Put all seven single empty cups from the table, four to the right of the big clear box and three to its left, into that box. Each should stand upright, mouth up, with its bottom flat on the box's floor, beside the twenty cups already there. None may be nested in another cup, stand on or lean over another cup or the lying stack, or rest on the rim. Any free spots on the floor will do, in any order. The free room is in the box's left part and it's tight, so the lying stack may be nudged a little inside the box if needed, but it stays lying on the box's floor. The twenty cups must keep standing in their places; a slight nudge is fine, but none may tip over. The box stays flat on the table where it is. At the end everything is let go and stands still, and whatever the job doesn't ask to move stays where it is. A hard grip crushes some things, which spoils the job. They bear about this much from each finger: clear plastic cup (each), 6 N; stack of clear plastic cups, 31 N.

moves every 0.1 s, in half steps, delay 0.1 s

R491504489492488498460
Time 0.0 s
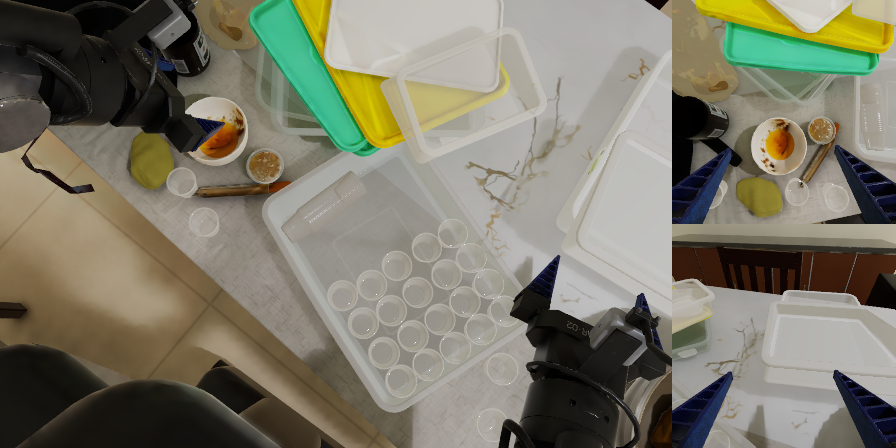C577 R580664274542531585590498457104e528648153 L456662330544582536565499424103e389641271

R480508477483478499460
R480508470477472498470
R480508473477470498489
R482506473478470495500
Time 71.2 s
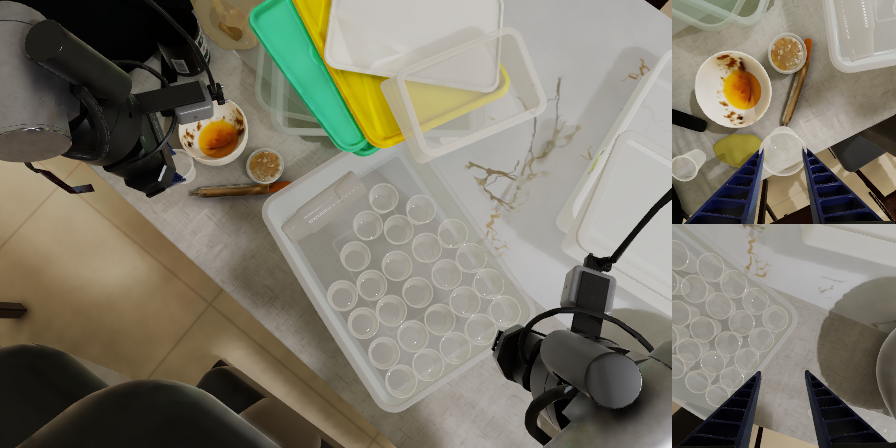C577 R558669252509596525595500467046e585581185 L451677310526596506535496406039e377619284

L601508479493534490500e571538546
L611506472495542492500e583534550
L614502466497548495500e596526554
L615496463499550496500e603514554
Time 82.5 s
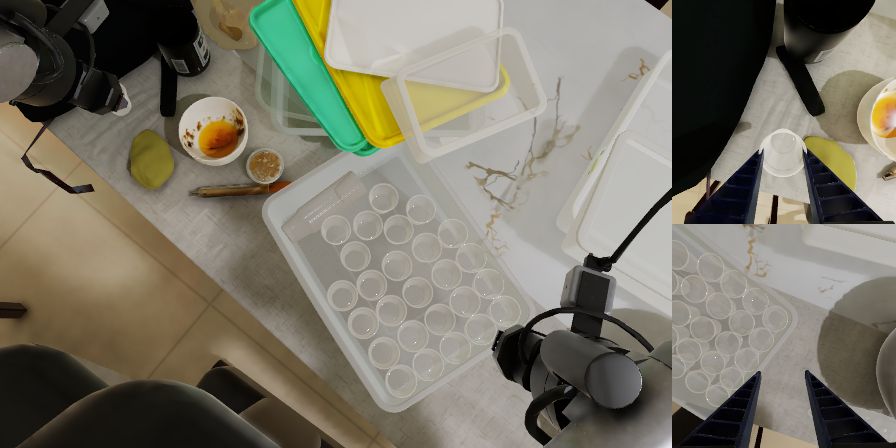C577 R558669252509596525595500467046e585581185 L418686341513595529591500459039e377631269

L500478500
L500472500
L501468502e483470511
L499468503e480466513
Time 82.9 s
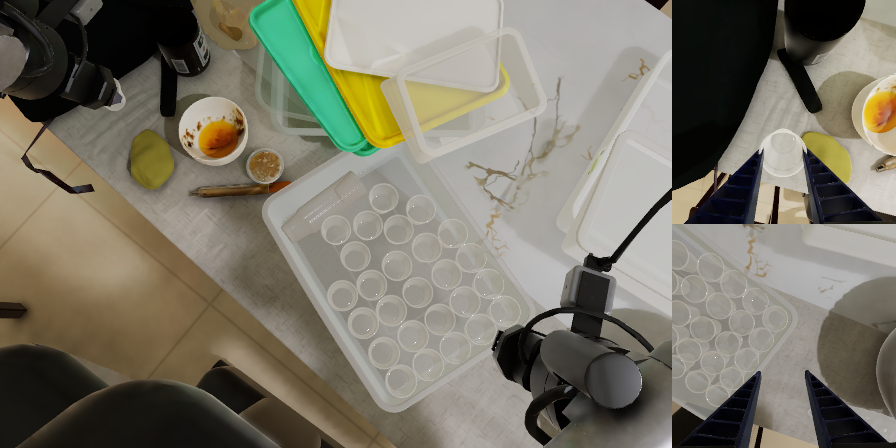C577 R558669252509596525595500467046e585581185 L418681341514595529591499459039e375628271

L497480499
L497490499
L500498500
hold
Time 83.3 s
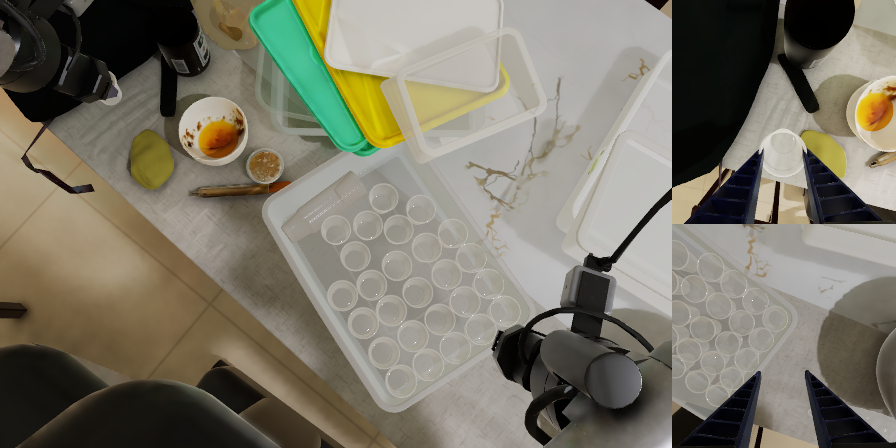C577 R558669252509596525595500467046e585581185 L417679341513595529591500459039e373625272

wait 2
L506500498e501500502
L527502494498504497500e508504509
L559506488497508495500e517510518
L588508481496510493500e526514526
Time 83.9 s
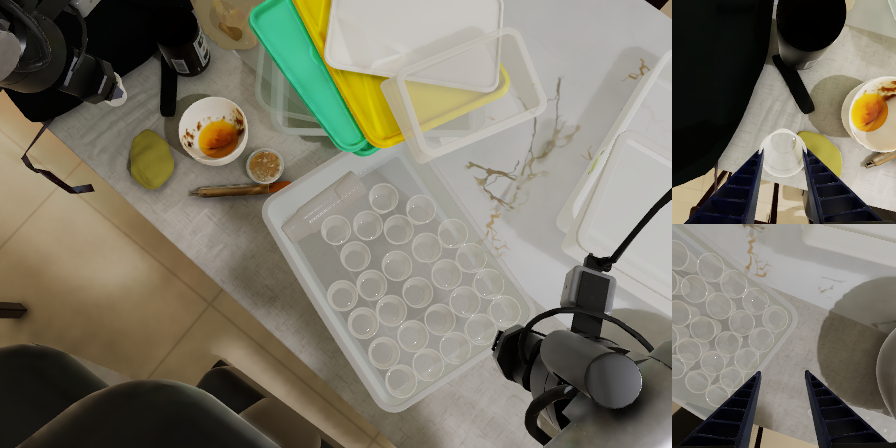C577 R558669252509596525595500467046e585581185 L423679340515595528590498457039e375625275

L613510471496514491500e535518532
L631506462495518489500e542520539
L642502450493520490500e551518545
L649496438495524492500e559514550
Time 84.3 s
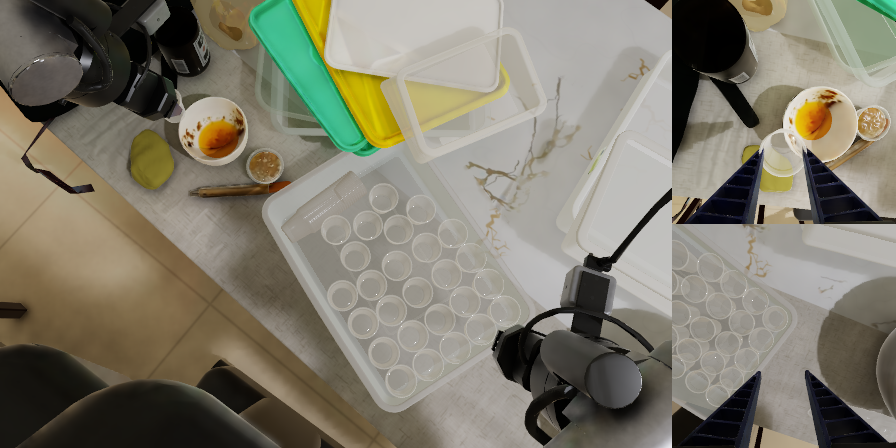C577 R558669252509596525595500467046e585581185 L448681333524595522585490449039e383628282

L650492426496526491500e565510551
L641488417497528492500e567504551
L630484410499530496500e573498553
L617482404502530499500e577492552
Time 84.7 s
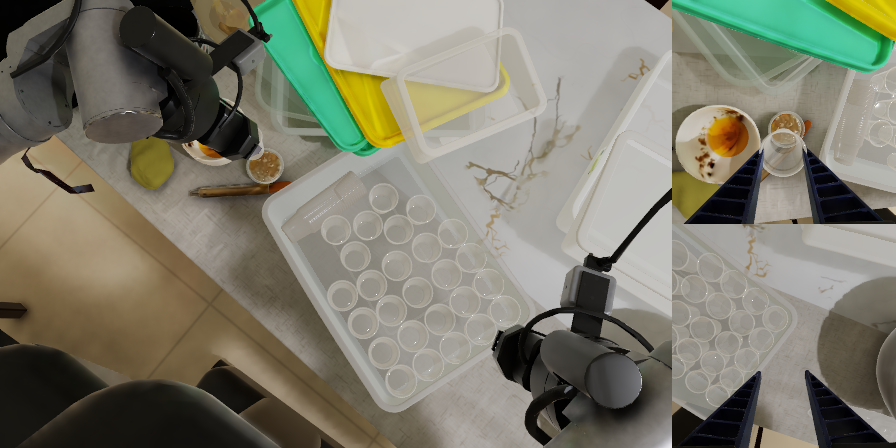C577 R558669252509596525595500467046e585581185 L476679317532594514574485434039e396629292

L598484402503528501500e577486548
L578486403505528504500e574480543
L558488409508528504500e571476539
L541490420509526506500e564472535
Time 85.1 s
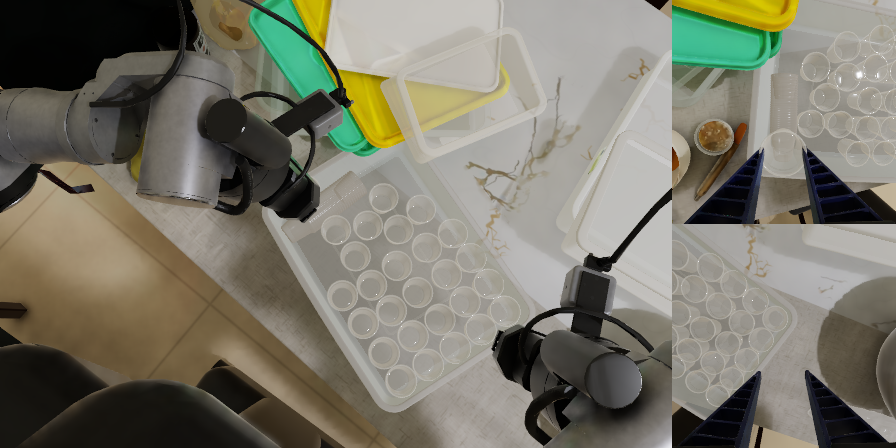C577 R558669252509596525595500467046e585581185 L492676298532594511561488422039e410626301

L526496430509522506500e559470528
L516498444509520506500e551470524
L506500455509516506500e544474519
L501500466508512504500e536478515
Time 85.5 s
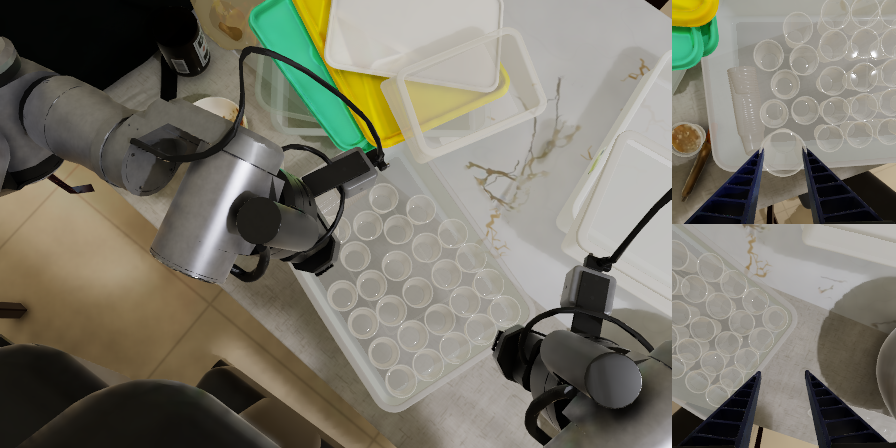C577 R558669252509596525595500467046e585581185 L496676286529595513551496414039e421620306

L499500477508510504500e527482508
L500500486504506502500e518490505
L500500493e507496503
hold
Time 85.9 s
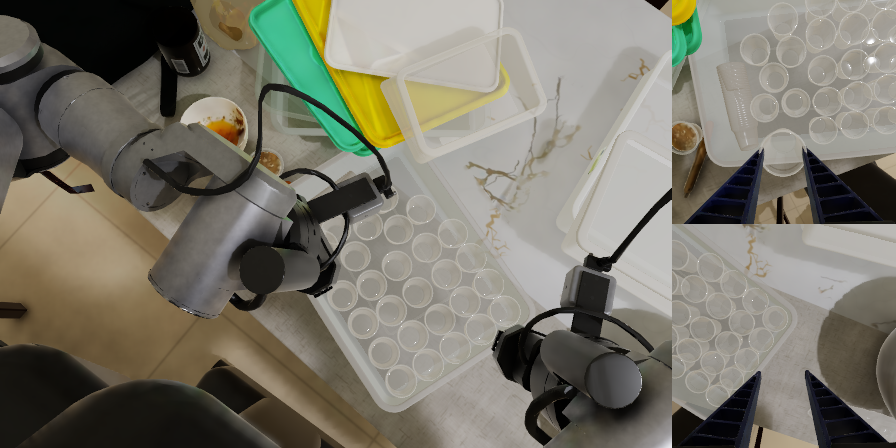C577 R558669252509596525595500467046e585581185 L496676283528595515547500412039e425618308

hold
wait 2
L502512499
L500524500
L497524499
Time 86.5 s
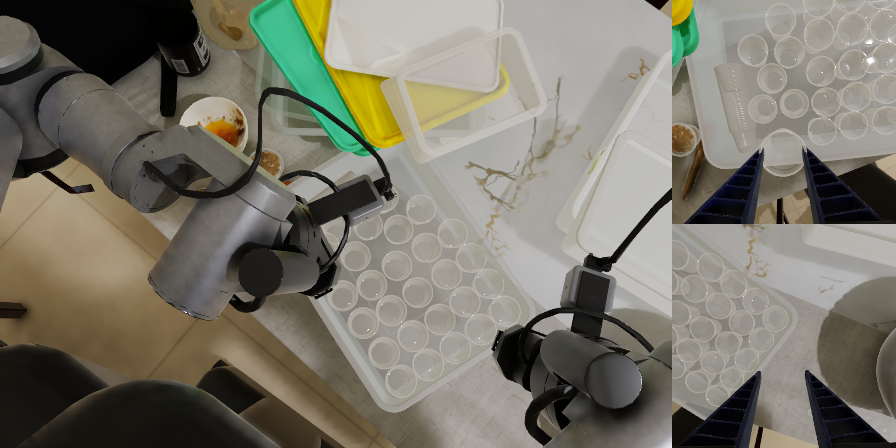C577 R558669252509596525595500467046e585581185 L496678283529595515547500412039e424618308

L497524499e500486507
L500528500e500484507
L498530504
L498526501
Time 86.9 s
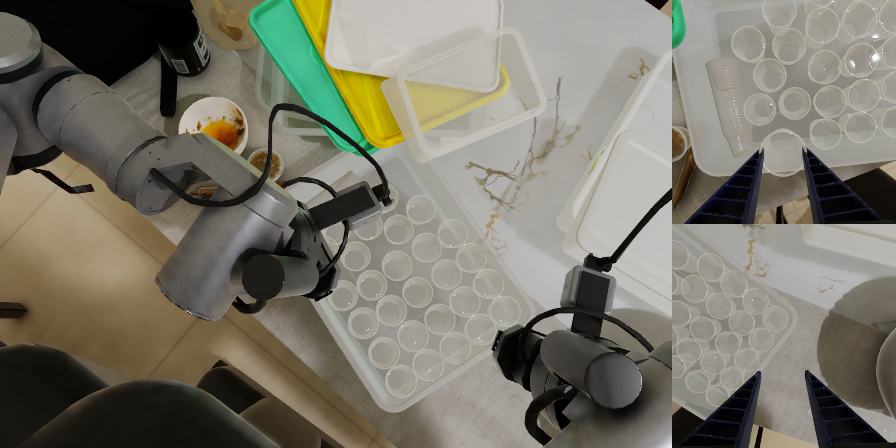C577 R558669252509596525595500467046e585581185 L496683283529595515547499412039e424617308

L497528499
L499530498
L498532497
L499528498
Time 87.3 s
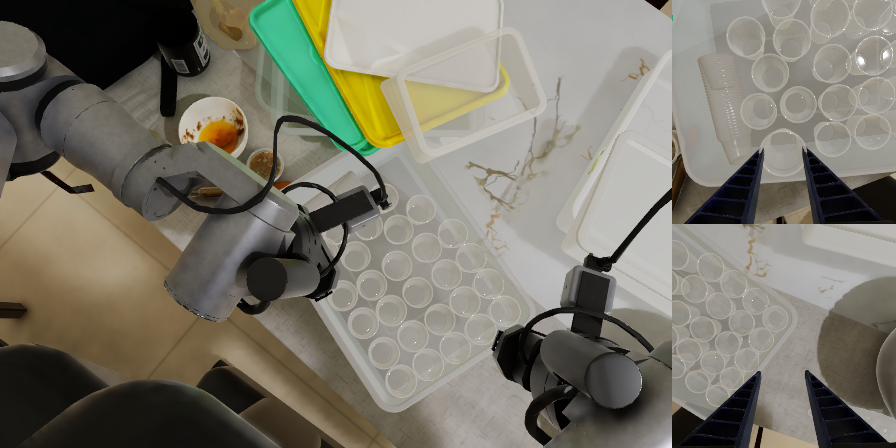C577 R558669252509596525595500467046e585581185 L496688283529595515547500412039e423619307

L499530498
L499530498
L496528498
L499522498
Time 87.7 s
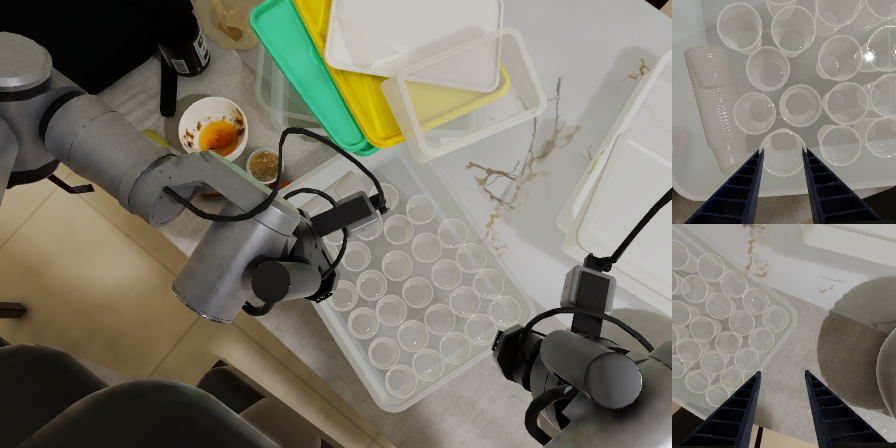C577 R558669252509596525595500467046e585581185 L495693283528595515547500412039e422622306

L499520498
L499520498
L499516498
L499508498500500500508
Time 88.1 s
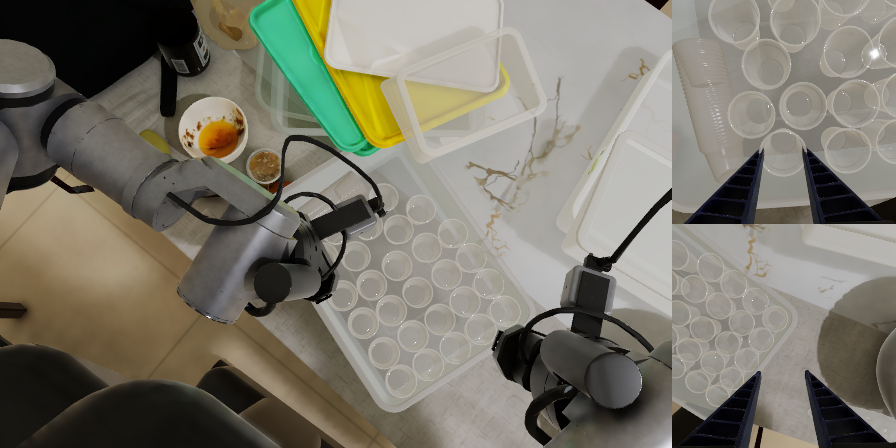C577 R558669252509596525595500467046e585581185 L495697283528595515547500412039e422623305

L501502497500500500508
L499502498500500500505e505494504
hold
hold
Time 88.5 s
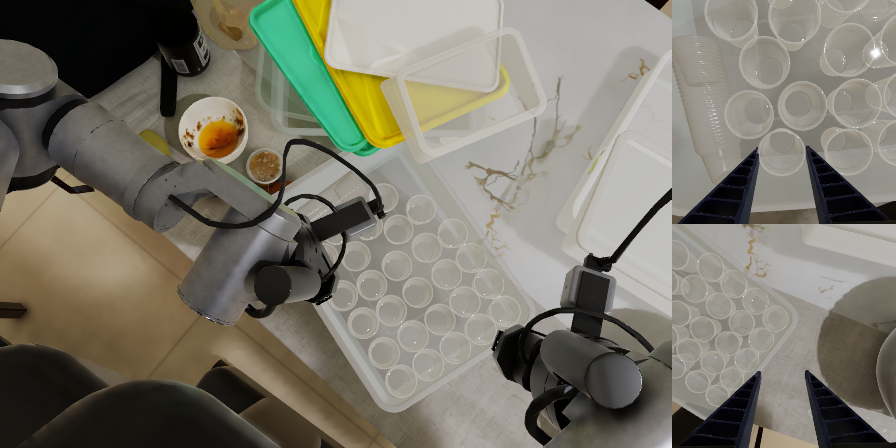C577 R558669252509596525595500467046e585581185 L495697283528595515547500412046e422623305

hold
L499488498
L501476497
L504476502
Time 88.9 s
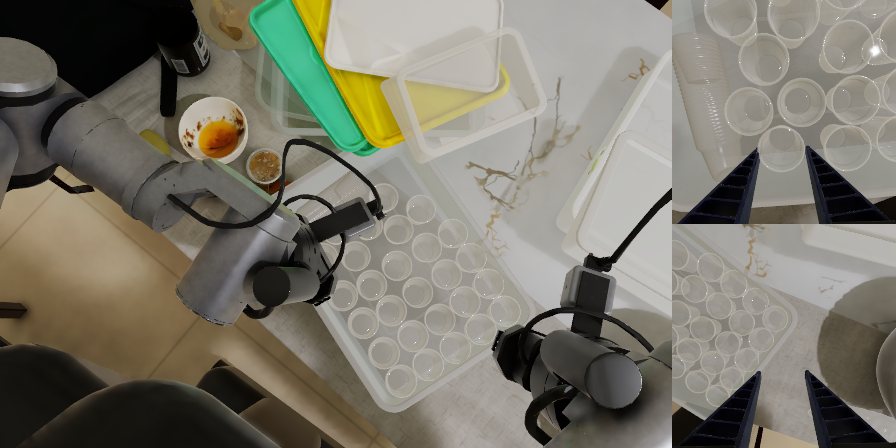C577 R558669252509596525595500467046e585581185 L495695282528595515547500412046e422622306

L502476503
L499472503
L504468502
L504480502
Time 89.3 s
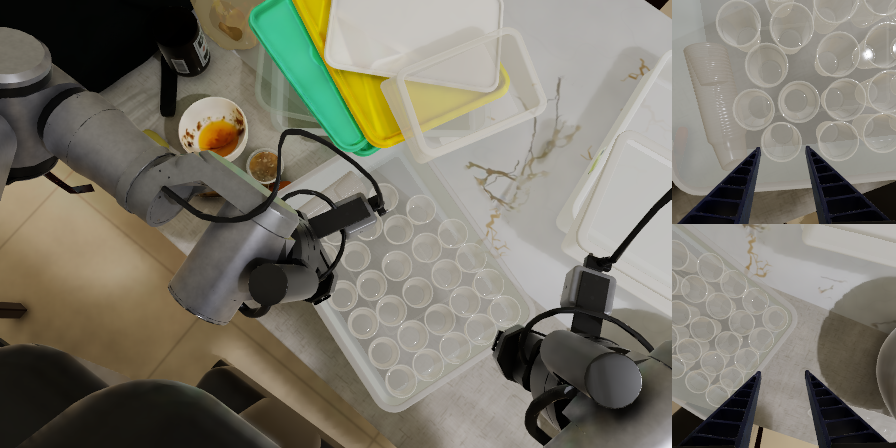C577 R558669252509596525595500467046e585581185 L495690282528595514547500412046e422620307

L502492503
hold
hold
hold
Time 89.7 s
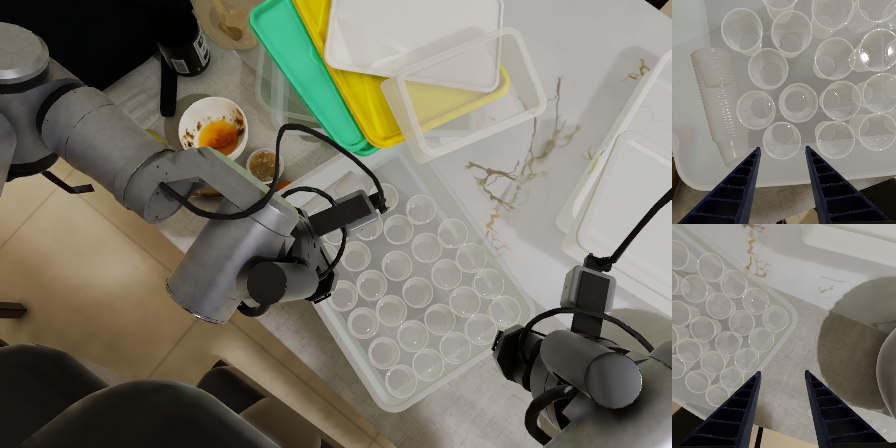C577 R558669252509596525595500467046e585581185 L495689283528595515547500412046e421618307

hold
L495496511498498501500e492494503
L475488538498492504500e467484505
L450474573496482505500e432470506
L427462596494478506500e406456502
L414446607495478503500e396442494
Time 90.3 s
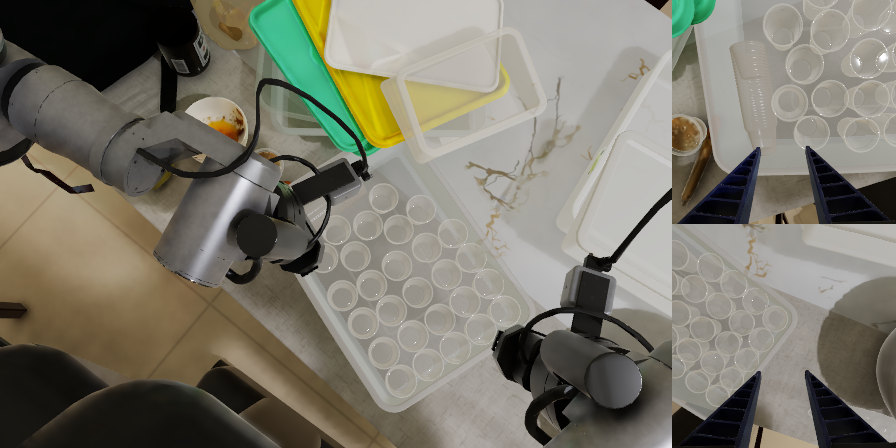C577 R558669252509596525595500467046e585581185 L486684295523596514555499416046e411612307

L411436602499478503500e399432488
L418432587501482502500e415432484
L436440563503490501500e436440482
L461460540503494501500e462460486
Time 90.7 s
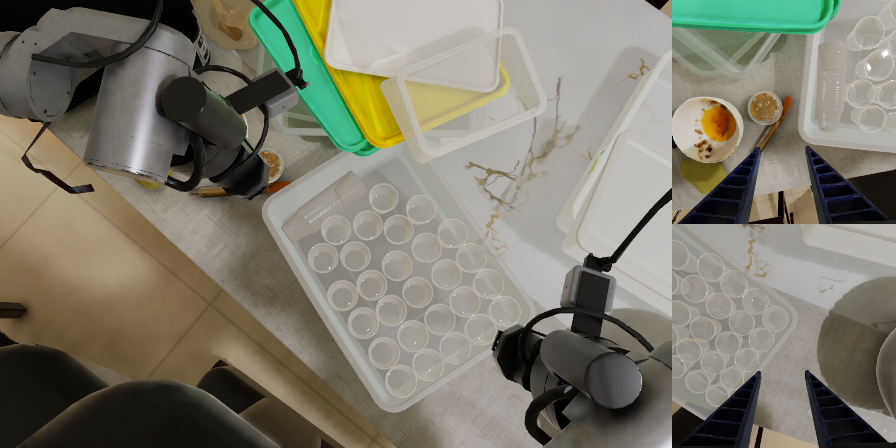C577 R558669252509596525595500467046e585581185 L469671312520597516564499423046e395601306

L485484517e487484494
L498498504
hold
hold
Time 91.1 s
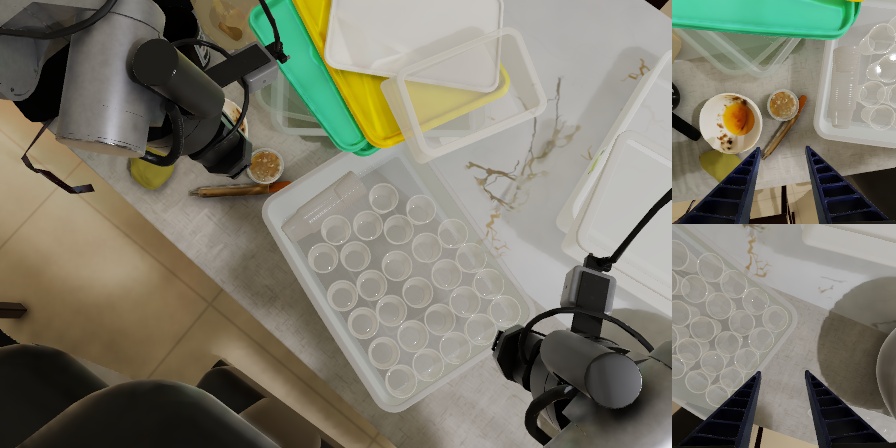C577 R558669252509596525595500467046e585581185 L467669314520597517565500424046e391598305

hold
hold
hold
hold
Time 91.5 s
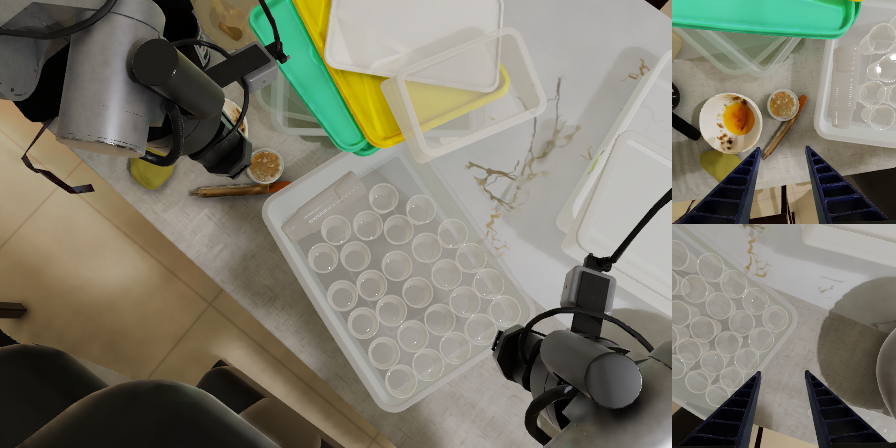C577 R558669252509596525595500467046e585581185 L467669314519597517565500424046e391598305

hold
hold
hold
hold
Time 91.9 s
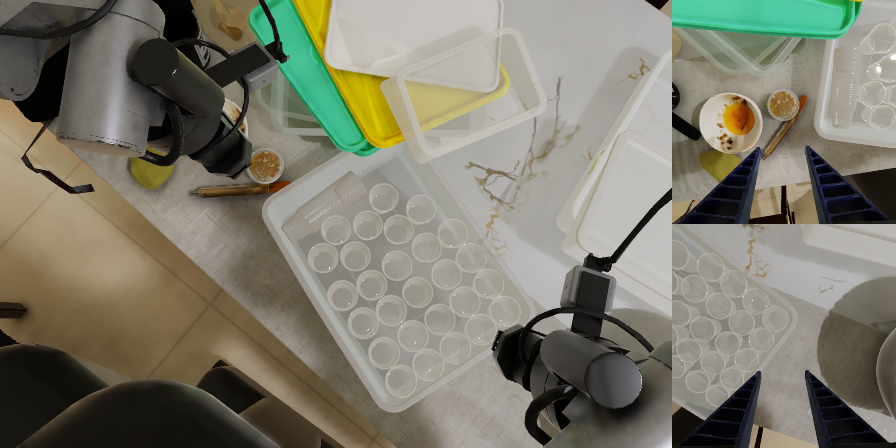C577 R558669252509596525595500467046e585581185 L467669314519597517565500424046e391598305

hold
hold
hold
hold
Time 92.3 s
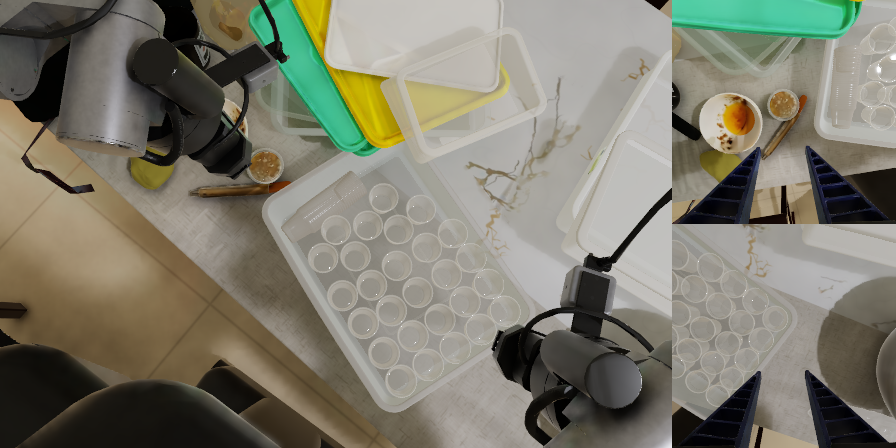C577 R558669252509596525595500467046e585581185 L467669314519597517565500424046e391598305

done
